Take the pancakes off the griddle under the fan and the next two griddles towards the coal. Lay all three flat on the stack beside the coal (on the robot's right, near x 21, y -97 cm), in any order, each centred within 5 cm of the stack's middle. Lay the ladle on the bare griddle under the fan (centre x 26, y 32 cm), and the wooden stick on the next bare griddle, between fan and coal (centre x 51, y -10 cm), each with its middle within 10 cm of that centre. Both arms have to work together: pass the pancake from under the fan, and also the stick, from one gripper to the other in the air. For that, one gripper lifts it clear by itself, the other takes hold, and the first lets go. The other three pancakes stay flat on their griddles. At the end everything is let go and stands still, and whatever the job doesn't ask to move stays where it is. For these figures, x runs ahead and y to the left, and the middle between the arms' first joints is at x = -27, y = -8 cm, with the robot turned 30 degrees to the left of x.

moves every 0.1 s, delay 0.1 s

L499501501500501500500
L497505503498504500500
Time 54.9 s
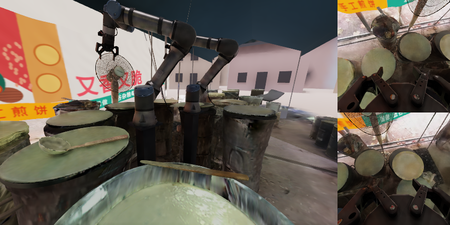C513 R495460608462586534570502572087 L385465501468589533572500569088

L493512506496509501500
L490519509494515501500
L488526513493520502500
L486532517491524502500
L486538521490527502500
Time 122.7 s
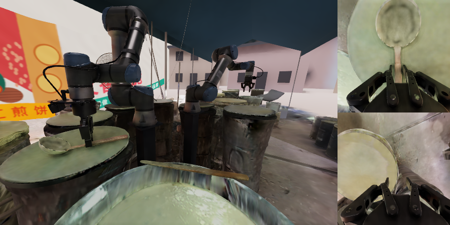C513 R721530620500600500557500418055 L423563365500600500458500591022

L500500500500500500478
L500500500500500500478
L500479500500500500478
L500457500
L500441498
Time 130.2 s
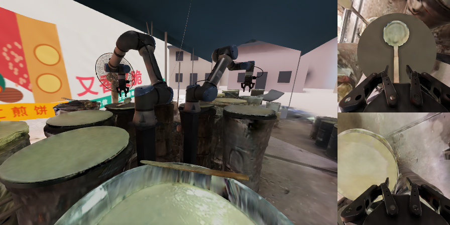C513 R721530620500600500557500418055 L378539591500600499599500485055

hold
hold
L496499497500498500500
L483498488500495500500
L464496474500490500500
L445494458500484500500
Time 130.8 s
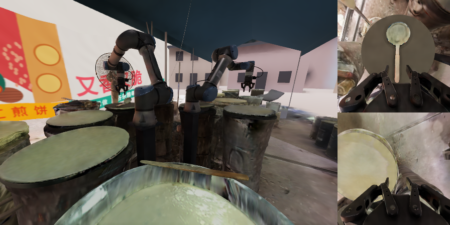C513 R721530620500600500557500418055 L372537587500600500600500491055

L431492442500479500500
L420491425500474500500
L414489408500470500500
L412489391500466500500
L415488375500464500500
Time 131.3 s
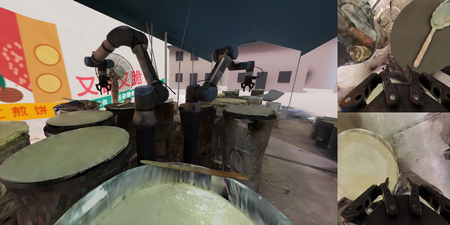C513 R721530620500600500557500418055 L340533556500600500596500528055

L422488360500462500500
L454491408500475500500
L462491401500474500500
L465490379500469500500
L470491392500473500500
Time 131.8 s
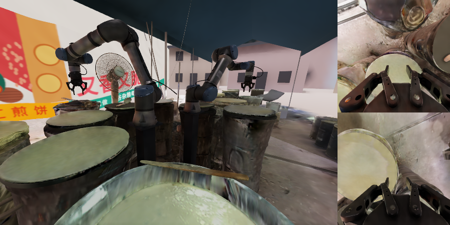C513 R721530620500600500557500418055 L313529504500600500571500570055

L482492393500473500500
L489490374500469500500
L492491389500473500500
L503492395500474500500
L514492382500470500500
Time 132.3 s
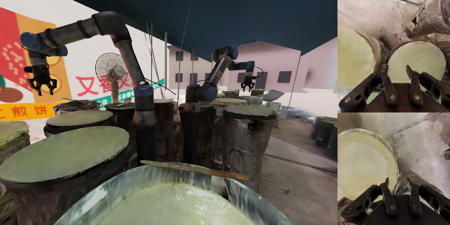C513 R721530620500600500557500418055 L305525451500600500533500594055

L513492396500473500500
L522492406500475500500
L531492399500472500500
L547490367500464500500
L552491386500468500500
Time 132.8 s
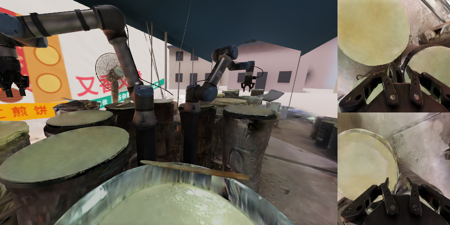C513 R721530620500600500557500418055 L315521401500600500487500599055

L554492403500471500500
L550493421500475500500
L543495439500480500500
L534496456500486500500
L522498475500491500500
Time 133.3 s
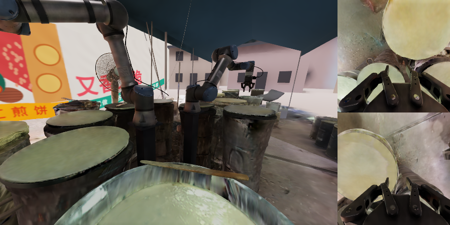C513 R721530620500600500557500418055 L339518359500600500446500584055

L510499489500496500500
L503500498
hold
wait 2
L503501496500499500500
L512504486500495500500
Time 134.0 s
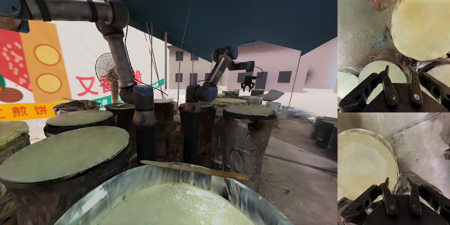C513 R721530620500600500557500418055 L342517357500600500443500582055

L525509470500490500500
L540515455500484500500
L555520443500479500500
L571526435501474500500
L587530431501470500500
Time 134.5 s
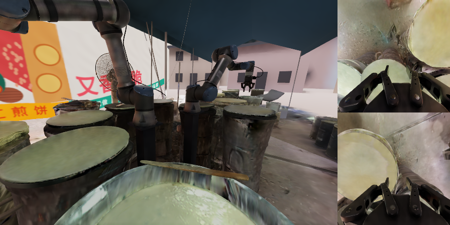C513 R721530620500600500557500418055 L362524336500600500424500565055

L602532431501467500500
L616534436500464500500
L628536444500462500500
L638538456500459500500
L646538470501458500500
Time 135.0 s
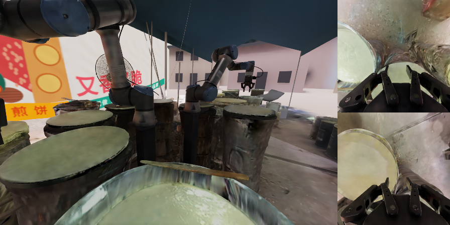C513 R721530620500600500557500418055 L416540308500600500401500512055

L649537486501457500500
L649537502501458500500
L644536517500458500500
L637534531500459500500
L627532542500460500500
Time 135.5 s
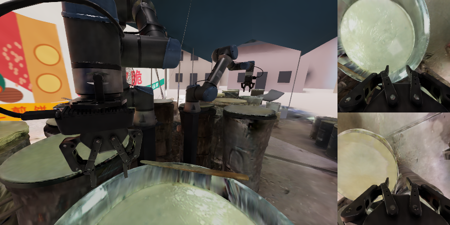C513 R721530620500600500557500418055 L478554308500600500412500452055

L614529551500462500500
L600527557500464500500
L585524559500467500500
L571521557501471501500
L556517552501476501500
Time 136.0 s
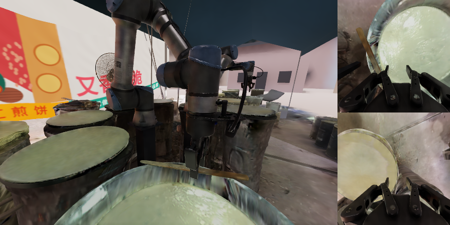C513 R721530620500600500557500418055 L526566333500600500453500412055

L542514544500480500500
L529511533500485500500
L517507520500491500500
L507503509500497500500
L501502503
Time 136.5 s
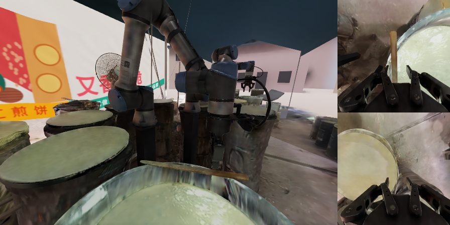C513 R721530620500600500557500418055 L542571349500600500477500403055

hold
hold
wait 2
L503512501
L507534504500498501500
L508542506
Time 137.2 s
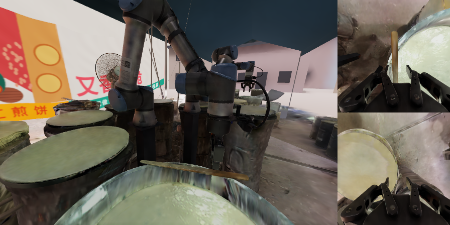C513 R721530620500600500557500418055 L543576350500600500478500403055

L504528504
L501508501
hold
hold
hold
L499500500500500500460
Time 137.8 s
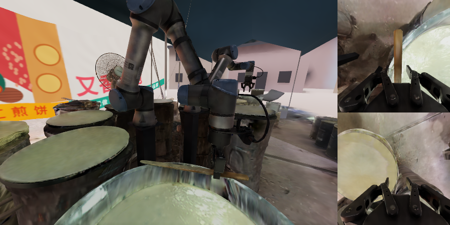C513 R721530620500600500557500418055 L544583351500600500479500402055

L499500500500500500460
L500500500500500500460
L500499499500500500463
L500499499500500500475
L500500500500500500476
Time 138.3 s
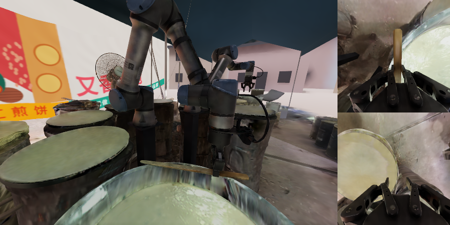C513 R721530620500600500557500418055 L544583351499600500479500402025

L501500500500500499476
L501478500
L500458500
L500441499
L500443499
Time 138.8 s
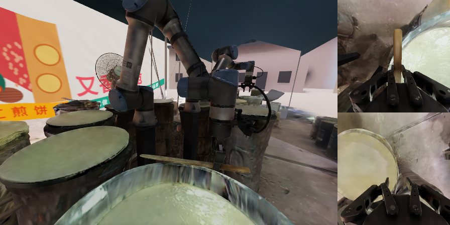C513 R721530620500600500557500418055 L544571351500600500479500402025

L500442500
L500443500
L500442500
L501443500
L501464500
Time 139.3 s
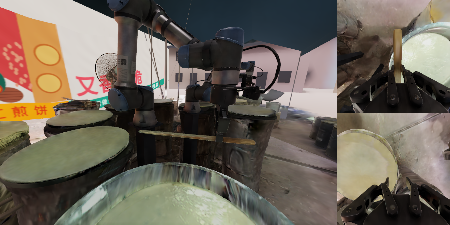C513 R721530620500600500557500418055 L544547351500600500479500402025

L501485500
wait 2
L498500498
L491499490500502501490
L481497479500505501490
L470495467500509500490
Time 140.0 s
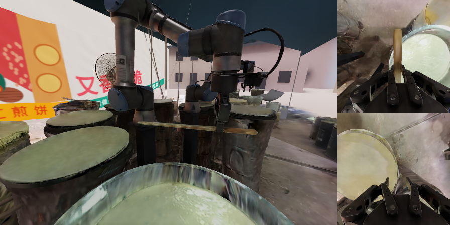C513 R721530620500600500557500418055 L541540347500600500476500403024

L459493457500512500490
L447492450500514500490
L434491446500516500490
L420490444500518500490
L407488444500520500490
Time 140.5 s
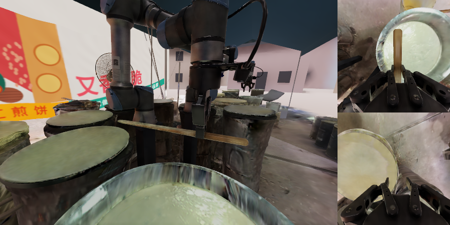C513 R721530620500600500557500418055 L520536327500600500457500410024

L394487447500521500490
L382487453500522500490
L371487463500523500490
L362486474500524500490
L355486488500525500490
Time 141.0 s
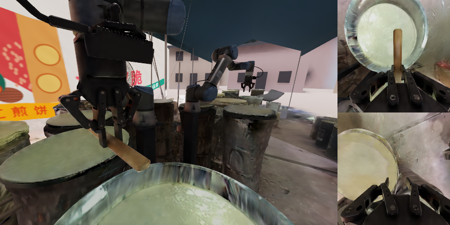C513 R721530620500600500557500418055 L461530304500600500426500433024

L351486502500525500490
L350486518501525500490
L352486532500524500490
L358486546500524500490
L365487558500523500490
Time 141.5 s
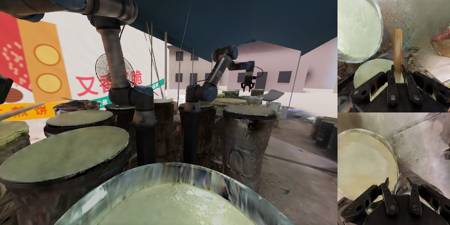C513 R721530620500600500557500418055 L392523313500600499406500467024

L376487567500522500490
L388488574500521500490
L401489578500519500490
L415491577500517499490
L429492573500515500490
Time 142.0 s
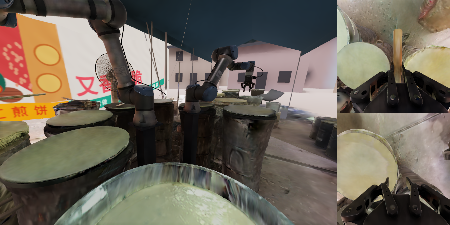C513 R721530620500600500557500418055 L341517346500600500400500499024

L443493566500513500490
L456494556500511500490
L469496543500508500490
L482498526500505500490
L493499511
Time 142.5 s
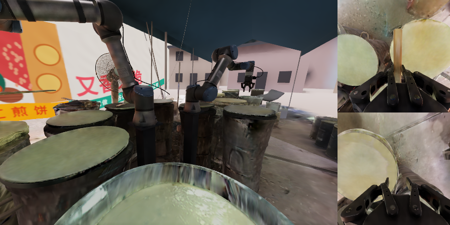C513 R721530620500600500557500418055 L323515368500600499401500515025

L498500503
hold
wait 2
L497500504
L490500515500502500490
L480501531500505500490
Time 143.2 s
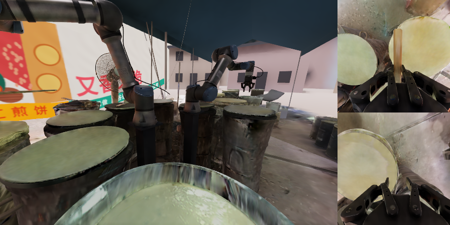C513 R721530620500600500557500418055 L321515371500600499401500516025

L471502550500509500490
L464502568501512500490
L460502586500514500490
L459503603500516500490
L462504619500518500490
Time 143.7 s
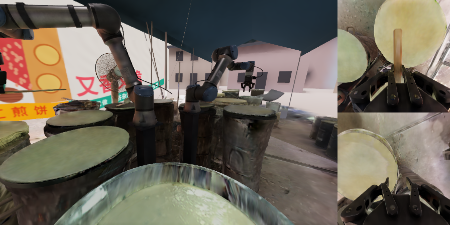C513 R721530620500600500557500418055 L306516399500600500405500532025

L467504634500520500490
L476504649500521499490
L489505660500522499490
L498503603500514500490
L508504608500515500490
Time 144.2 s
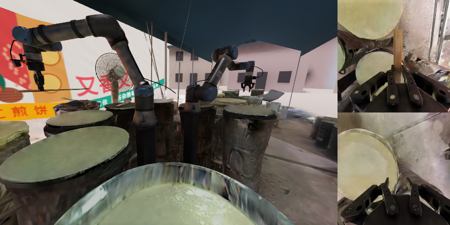C513 R721530620500600500557500418055 L295517463500600500420500560025

L519504629500518500490
L518503614500516500490
L530504611500515500490
L547505628500518500490
L543504613500516500490
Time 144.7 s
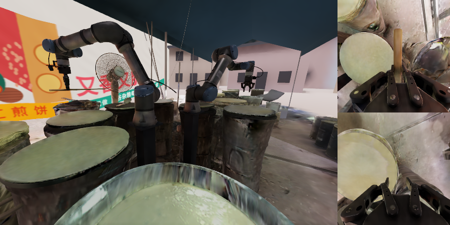C513 R721530620500600500557500418055 L303519514500600500437500578025

L552505605500516500490
L570505616500518500490
L563505602500516500490
L570505590500515500490
L587505595500517500490
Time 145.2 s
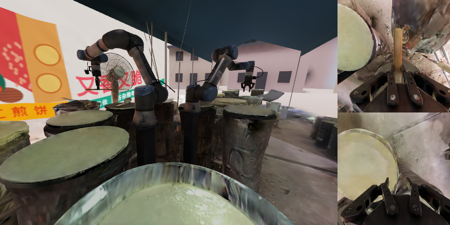C513 R721530620500600500557500418055 L331521566500600500461500592025

L578505584500515500490
L578504570500513500490
L592505572500514500490
L581504562500513500490
L577505550500512499490
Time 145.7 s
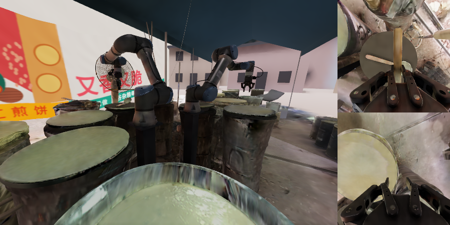C513 R721530620500600500557500418055 L370523603500600500484500599025

L585505547500512499490
L612506558500516500490
L595505542500513500490
L578504531500511500490
L558503520500507500490
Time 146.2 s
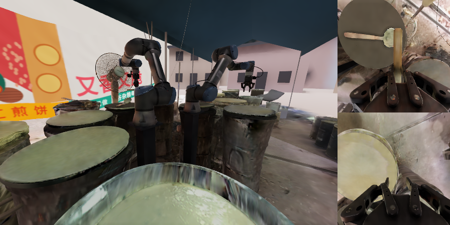C513 R721530620500600500557500418055 L414526626500600500506500600025

L536502512500504500490
L515501505
L503500502
hold
hold
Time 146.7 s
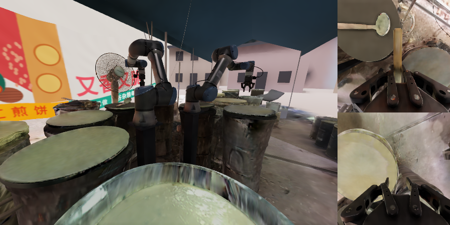C513 R721530620500600500557500418055 L423526629500600500509500600025

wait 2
R497500505
R487498518501496500500
R471495537501491500500
R453491557502485499500
R436488572503481499500
R418487582504476499500
R400485587505473499500
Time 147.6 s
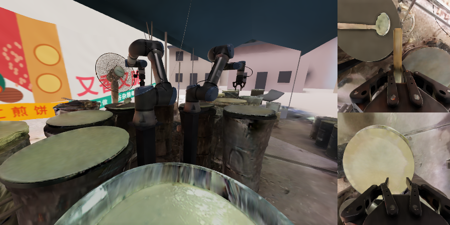C513 R698526646500600503575502433055 L423526629500600500509500600025

R381485588505469499500
R364484584506467499500
R409490551504478500500
R401490544504477500500
R377489542505471500500
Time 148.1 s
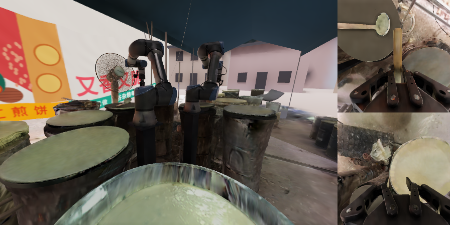C513 R651521677498599510595505469055 L423526629500600500509500600025

R391490536504475500500
R389491523504474501500
R369492515505470501500
R384493512505473501500
R388492499505474501500
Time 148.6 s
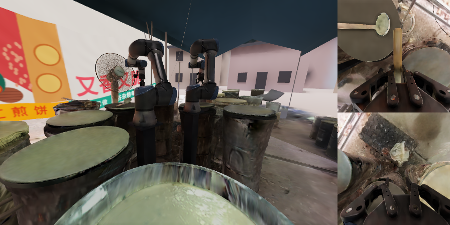C513 R596517689492599515599506513055 L423526629500600500509500600025

R372494487505469501500
R387495487504473501500
R397496477504474502500
R388497463505471502500
R402497466504474502500
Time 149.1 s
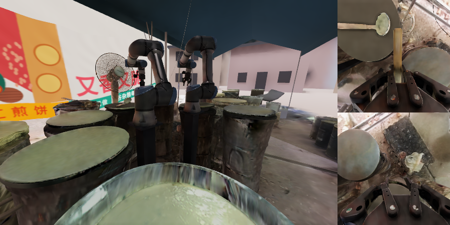C513 R539515680481597516581506558055 L423526629500600500509500600025

R414497459504476502500
R410499448504473503500
R385500425505464504500
R405501424505467504500
R421502425504470503500
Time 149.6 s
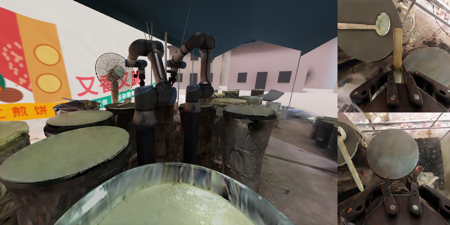C513 R496515653470595511546504589055 L423526629500600500509500600025

R437503430504473503500
R451503439503477503500
R464503449503482503500
R475502462502487502500
R485501477501492501500
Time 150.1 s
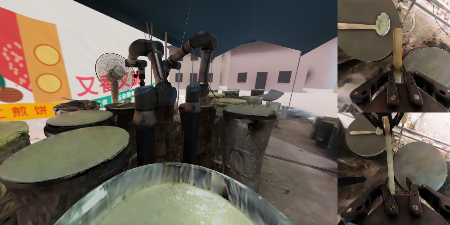C513 R475516628464593505515500599055 L423526629500600500509500600025

R493500490500496501500
R498500497
hold
hold
hold
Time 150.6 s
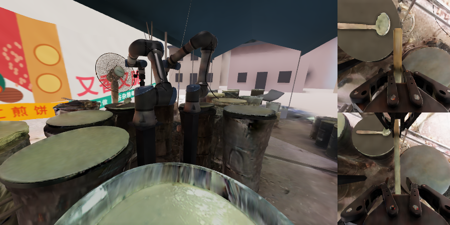C513 R472516624463593504510500600055 L423526629500600500509500600025

R495512502
R486535504
R483545504
R489530502
R497510500
hold
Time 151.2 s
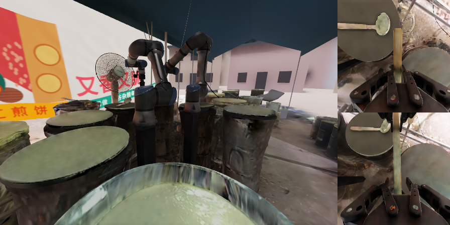C513 R468528625462593504510500600055 L423526629500600500509500600025

hold
hold
R500500500500500499460
R500500500500500499460
R500499500500500500460
R499499500500500500463
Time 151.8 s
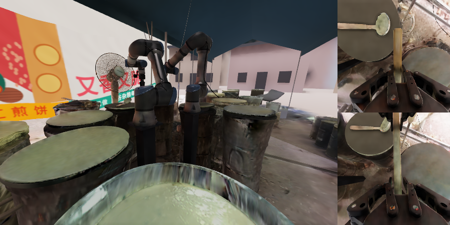C513 R468528625463593504510500600023 L423526629500600500509500600025

R499499500500500500477
R500499500500500500477
R500500500500500500477
L500500500500500500530
L500500500500500500530
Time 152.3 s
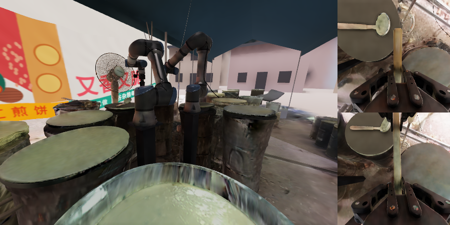C513 R468528625463593504510500600023 L423526629500600500509500600025

L500500500500500500530
L500500500500500500521
L493477501500500500509
L485455501
L478439502
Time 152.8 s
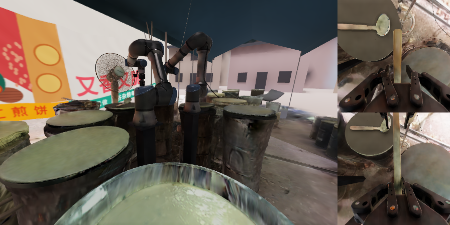C513 R468528625463593504510500600023 L422522629500600500509500600055

L478439501
L486462501
L494485500
hold
hold
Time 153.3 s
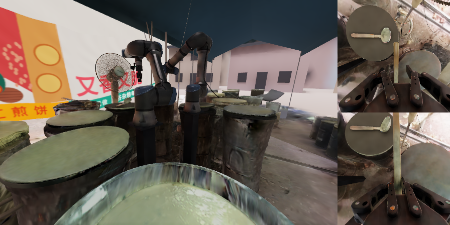C513 R468528625463593504510500600023 L415503630500600500509500600055

R501504511
R505515540
R516532578
R531550605
R546563611
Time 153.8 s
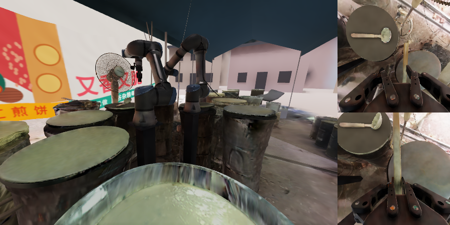C513 R473538649463593504510500600023 L415503630500600500509500600055

R552564596
R542547564
R521523529
R505506507
hold
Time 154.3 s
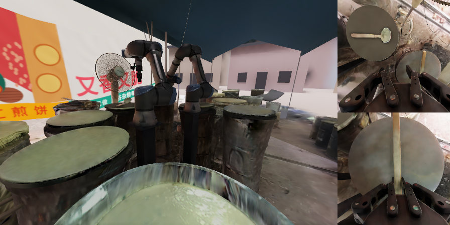C513 R488555675463593504510500600023 L415503630500600500509500600055

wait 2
R500507500
R500519500
R501524499
R501516499
R500505499
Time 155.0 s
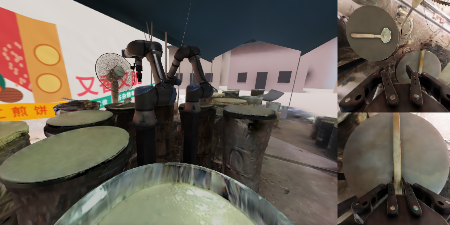C513 R488562676463593504510500600023 L415503630500600500509500600055

hold
hold
hold
R500501500500500500532
R500500500500500500532
R500500500500500500532
